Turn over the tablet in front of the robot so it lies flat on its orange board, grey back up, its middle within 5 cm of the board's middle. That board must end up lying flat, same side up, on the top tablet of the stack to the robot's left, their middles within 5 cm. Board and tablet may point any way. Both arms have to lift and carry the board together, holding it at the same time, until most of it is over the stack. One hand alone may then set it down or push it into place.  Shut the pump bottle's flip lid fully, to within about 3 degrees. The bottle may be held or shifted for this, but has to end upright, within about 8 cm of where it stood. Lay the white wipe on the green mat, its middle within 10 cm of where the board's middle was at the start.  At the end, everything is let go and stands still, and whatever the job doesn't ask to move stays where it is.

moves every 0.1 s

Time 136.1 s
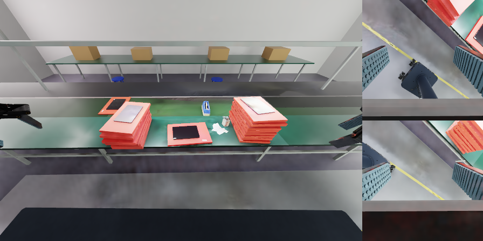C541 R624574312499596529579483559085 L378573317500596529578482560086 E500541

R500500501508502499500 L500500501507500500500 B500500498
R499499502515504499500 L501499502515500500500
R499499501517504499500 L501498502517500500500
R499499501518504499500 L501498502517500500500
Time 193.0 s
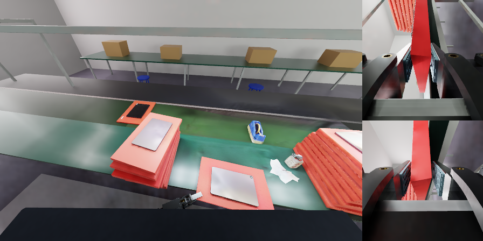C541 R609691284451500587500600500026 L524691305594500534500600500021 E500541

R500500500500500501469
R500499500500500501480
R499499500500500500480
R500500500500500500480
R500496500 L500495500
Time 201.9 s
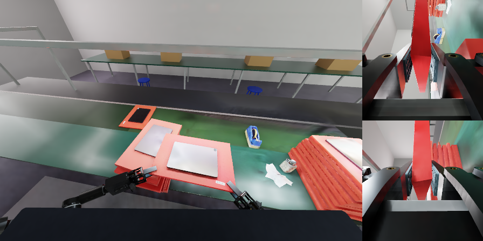C540 R559640303446500584500600500021 L473639321592500539500600500021 E500541

R487499505 L487500503
R488499505 L487499503500499500490
R487499505 L487499503
R487499505 L486500503
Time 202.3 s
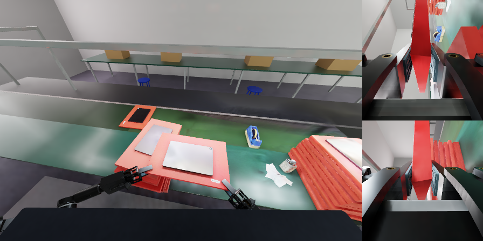C540 R554640305445500584500600500021 L468639322592500540500600500021 E500541

R490499504 L490500503
R490499504500499500490 L490499503
R488499505 L488499503
R487499505 L487499503
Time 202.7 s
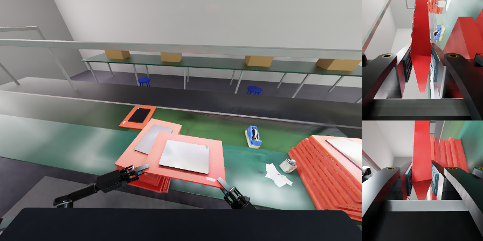C540 R548640307445499583500600500021 L462639323592500540500600500021 E500541

R487499505 L487500503500499500490
R487499505 L487500503
R487500505500499500490 L487500503
R490499504 L490499502
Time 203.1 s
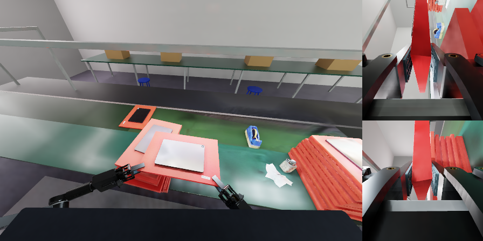C540 R543640309444500583500600500021 L457639325591500541500600500021 E500541

R491499504 L490499502
R488500504 L488499503500499499490
R487499505 L487500504
R487499506 L487500504
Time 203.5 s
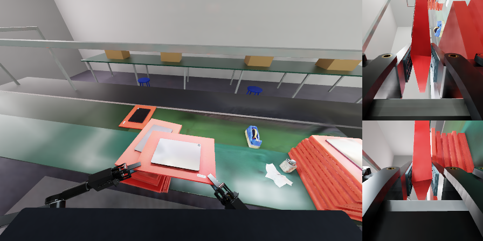C540 R538639311443499582500600501021 L451639326591500541500600500021 E500541

R487500505 L487499504
R487499505500499500490 L487499503
R491499504 L491499502
R491499504 L492499503
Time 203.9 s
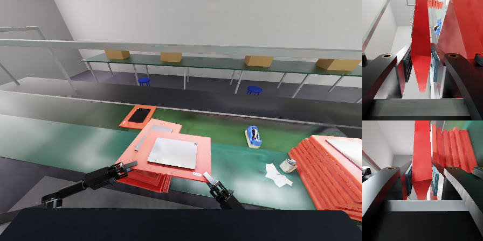C540 R534639313443500582500600501021 L447639327591500542500600500021 E500541

R488500505 L489500504
R487500506 L487499505499499500490
R487499506 L487499505
R487499506 L488499505
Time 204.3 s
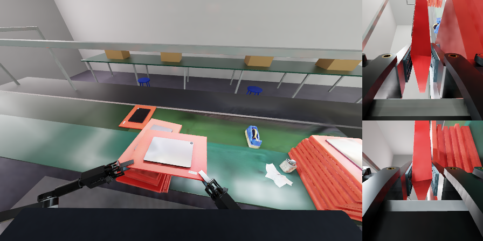C540 R528640316443500582500600500021 L441639330591500542500600500021 E500541

R487499506 L488499505
R491499505 L491499504
R491499505 L491500505
R488499506 L488500506
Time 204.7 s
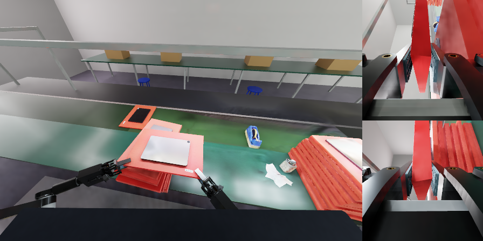C540 R523640318443500582500600500021 L437639332591500542500600500021 E500541

R487499506 L488499506
R488499506 L489499507
R488499507 L489499507
R487499507 L488499506
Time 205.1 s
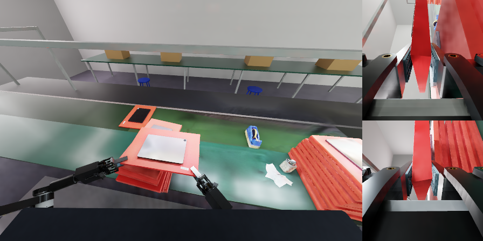C540 R518640321443500582500600500021 L432639335591500542500600500021 E500541

R490499505 L490499505
R491499506 L491500506
R490500507 L491500508
R489499507 L490499509
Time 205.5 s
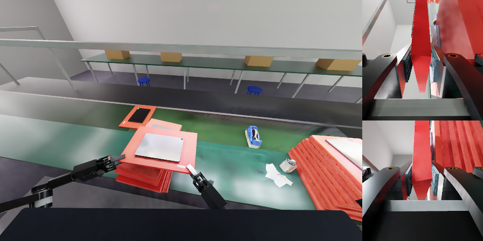C540 R515640323443500582500600500021 L428639337591500542500600500021 E500541

R488499507 L490499509500501500490
R488499508 L490499509
R489499508 L490499509
R489499507500501500490 L489500509
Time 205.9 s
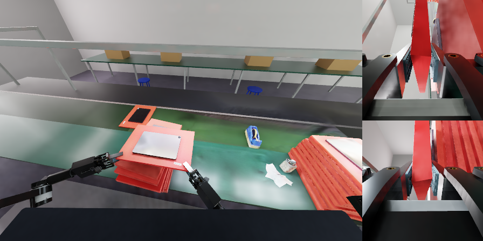C540 R509640327443500582500600500021 L423639342591500542500600500021 E500541

R490499507 L491500510500501500490
R491499508 L492499511
R491499509500501500490 L492499511500501500490
R491499508 L492499511
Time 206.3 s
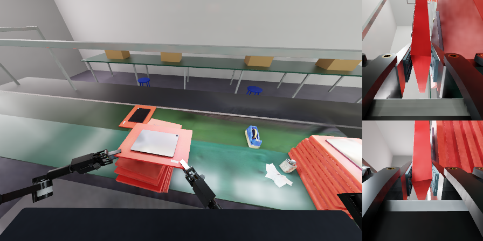C540 R505640330444500583500600500021 L419639346592500540500600500021 E500541

R491499508500501500490 L493499511500501500490
R491499509 L493500511
R492499507 L494500510500501499490
R492499507500501500490 L494499510
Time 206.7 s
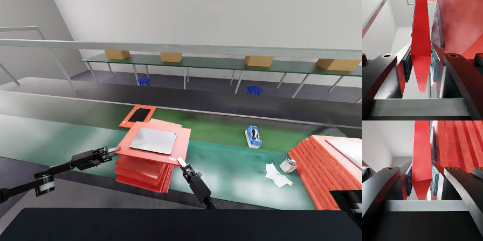C540 R502640334445500584500600500021 L416639351592500539500600500021 E500541

R492500508 L493499511500501500490
R492500509500502500490 L493500512
R492499509 L495500512500502500490
R492499508 L494499512
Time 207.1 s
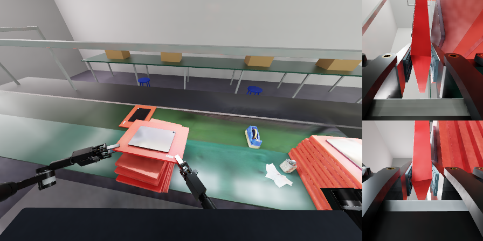C540 R498640337447500585500600500021 L413639356593500537500600500021 E500541

R492499508500501501490 L494499512
R492499508 L494500512500501500490
R492499508 L495500511
R493501508500501500490 L495502511500501500490
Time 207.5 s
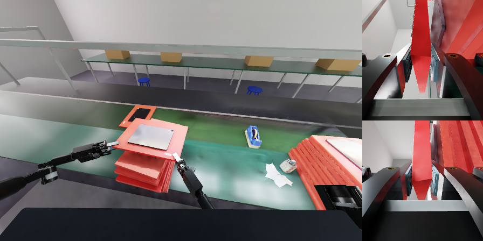C540 R495640341448500586500600500021 L410640361593500536500600500021 E500541

R493504508 L495504511
R494503506500501500490 L496503509500501500490
R496506505 L499506506
R496510504 L499511506
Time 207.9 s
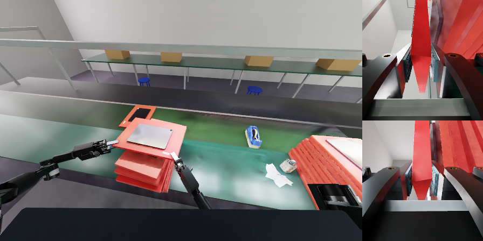C540 R493642343449500586500600500021 L408642364594500535500600500021 E500541

R496508503 L502509504500502499490
R498509502 L500510502
R499510500 L500511501
R500509500 L500508500
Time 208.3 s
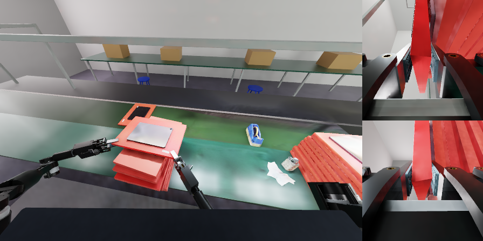C541 R486645346450500586500600500021 L401645367594500534500600500021 E500541

R500505500 L500505500
R500504500 L500505500
R500503500 L500504500
R500503500 L500504500
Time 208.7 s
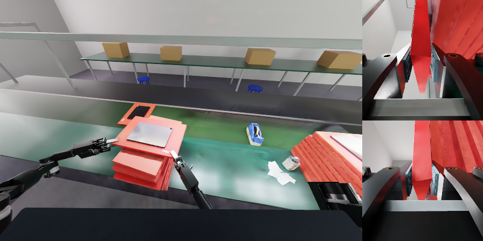C541 R488644345450500586500600500021 L403644367594500534500600500021 E500541

R500504500 L500504500
R499502500500501500516 L499502500500500500516
R499501500500501500516 L500501500500500500516
R500500500500500501514 L500501500500500500514
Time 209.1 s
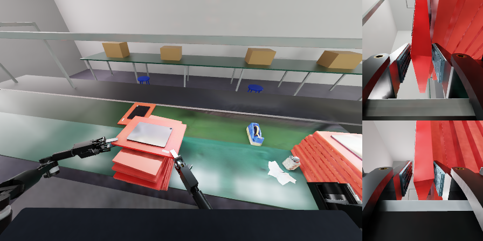C541 R488643346450499587499600501032 L403644367594500534500600500032 E500541

R500501499500500500505 L500501500500500500505
hold
hold
hold
R503500495 L496500495
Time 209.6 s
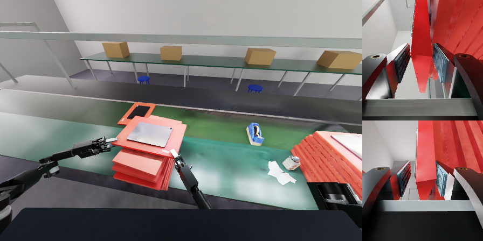C541 R488643345451499587500600501034 L403644367594500534500600500033 E500541

R506500490 L493500491
R507501488 L492501489
R505501492 L494501492
R505501492 L495501492
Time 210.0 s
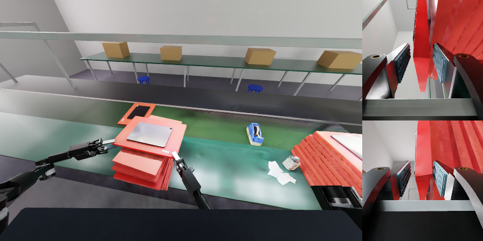C541 R490643341450499587500600501034 L400644363594500534500600501033 E500541

R506501489 L493500490
R506498487 L492498489
R508501487 L492500489
R507500487 L492500489
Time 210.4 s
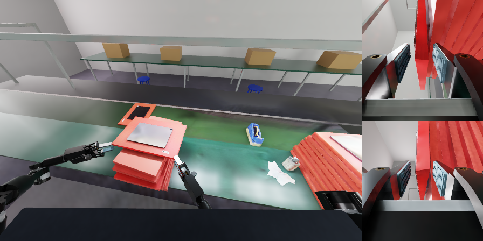C541 R493645336451499587500600501034 L396645358594500534500600501033 E500541

R507501489 L493500490
R506500490 L494500491
R506500490 L495500492
R504500493 L497500495
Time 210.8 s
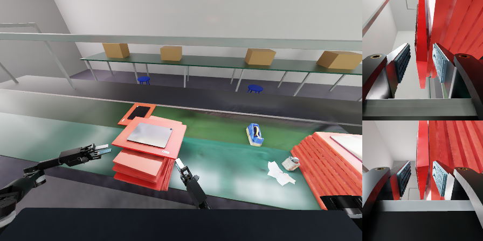C541 R496645332451499587500600501034 L393645355594500534500600501033 E500541

R504497494500500500540 L496496494
R505492492500500500540 L495492492
R503495495500500500539 L498494495
R501493499500500500520 L499493499
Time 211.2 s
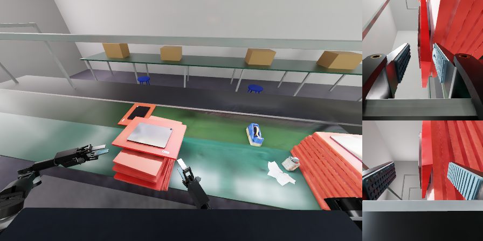C541 R497643330450499587500600501078 L391643352594501535499600500033 E500541

R500488500500500500509 L500488500
R500486500 L501486500
R500486500 L501486501
R500490500 L501490500
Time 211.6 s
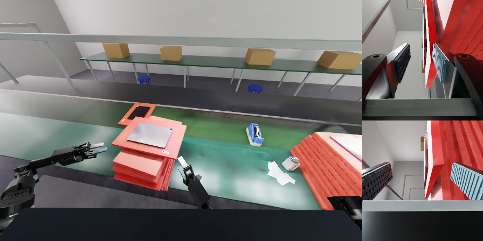C541 R497638330451499587500600501082 L391638352594500535499600500033 E500541

R500497500 L501496500
hold
hold
hold
R508505502499501500500
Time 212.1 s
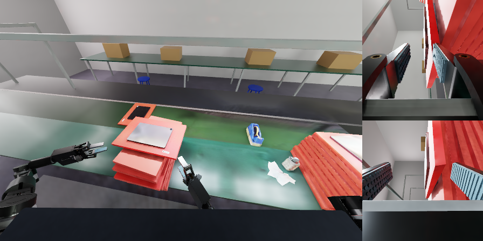C541 R498637330451499587500600501082 L391637352594500534499600500033 E500541

R529521508496503500500
R557539516494505499500
R582547523493508498500
R601547526492511498500
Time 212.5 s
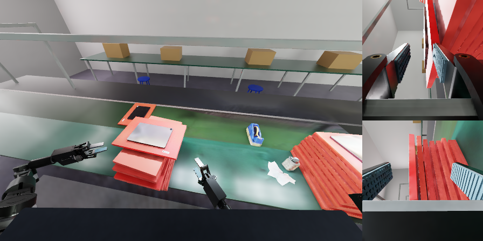C541 R519651335457506590499600493082 L392637352594500534499600500033 E500541

R612540526493513499500
R614529524495513498500
R604517519497512498500
R584507514498510499500
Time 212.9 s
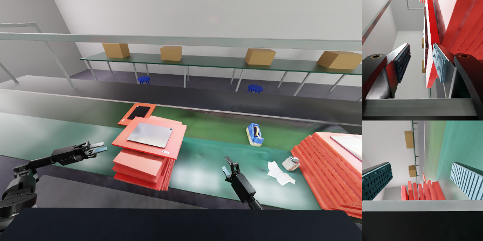C541 R570664346476515596497599484082 L392637352594500534499600500033 E500541

R551502508499506499500
R519500503
R504500500
hold
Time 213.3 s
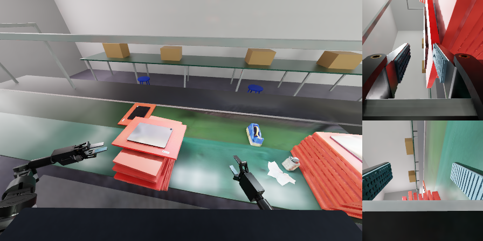C541 R579665347480515597497599484082 L392637352594500534499600500033 E500541

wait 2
R512505501499501500500
R547518503496505499500
R591528504493510497500
R631528503491515495500
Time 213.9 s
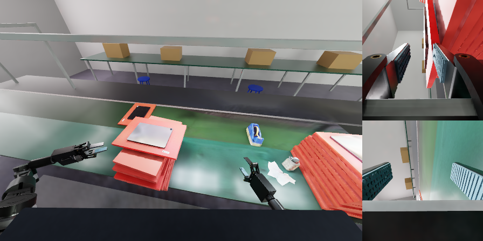C541 R606673348491523597495597476082 L392637352594500534499600500033 E500541

R655517499491518495500
R664500492494520496500
R653484487497520496500
R622476485499517496500
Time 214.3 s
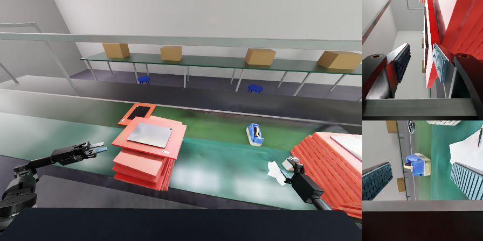C541 R664673344517531594492595470082 L392637352594500534499600500033 E500541

R573480489500510497500
R528491496500504498500
R505498499
hold
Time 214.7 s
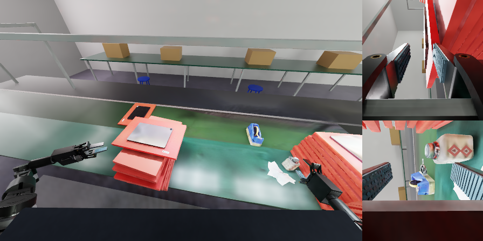C541 R684668341526530592492595471082 L392637352594500534500600500033 E500541

hold
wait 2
R498504503501500500460
R496509506502500500460
R494511507503500499460
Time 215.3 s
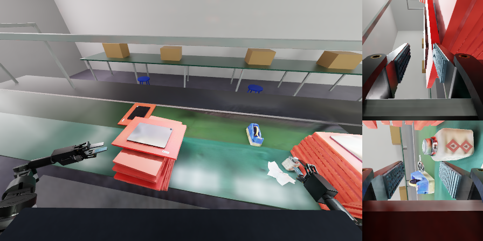C541 R682670343526529592491596473053 L392637352594500534500600500033 E500541

R494511507503500499460
R494511507503500500467
R494511507503500499481
R494510506503500499500
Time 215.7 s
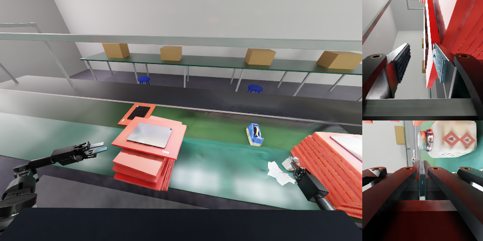C541 R680675346527523593493597478000 L392637352594500534500600500033 E500541

R495509508
R497509510502500500500
R500505512
R501502513
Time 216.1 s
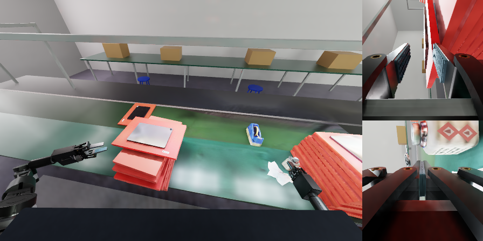C541 R680678350527521594494598480000 L392637352594500534500600500033 E500541

R503500514
R502500509
R501496506
R501494505
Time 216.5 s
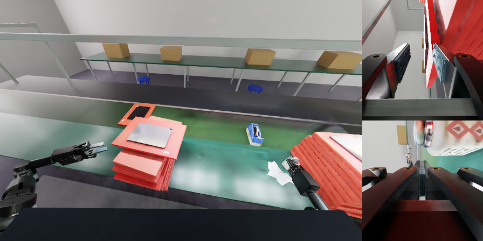C541 R680678354527521594494598480000 L392637352594500534500600500033 E500541

R502490503
R502487501
R503486500
R502491500
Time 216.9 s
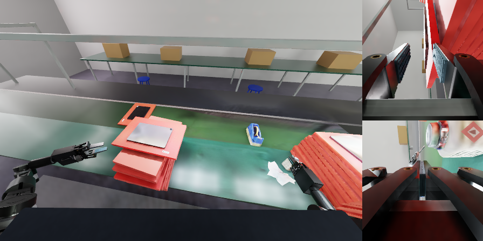C541 R682673355527521594494598480000 L392637352594500534500600500033 E500541

R505493500
R508491499
R508490499
R511493500
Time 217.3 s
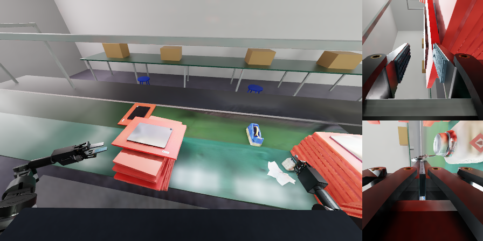C541 R684670354528521594494598480000 L392637352594500534500600500033 E500541

R513496500
R510498499
R512500499
R513502499
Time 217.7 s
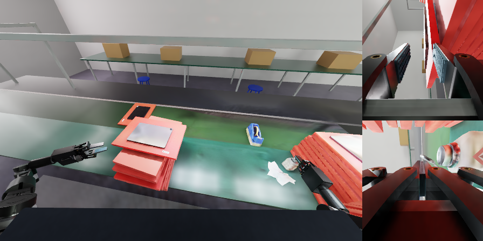C541 R690668354527520594494598481000 L392637352594500534500600500033 E500541

R510502500
R507505500
R506508499
R503508499
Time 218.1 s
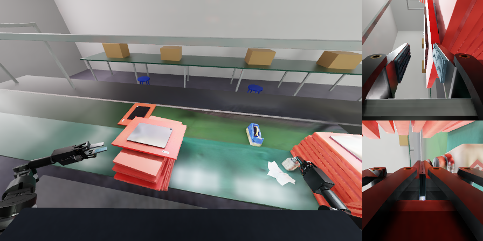C541 R693671354527521594494598480000 L392637352594500534500600500033 E500541

R500506500
R499505500
R500505500
R500503500
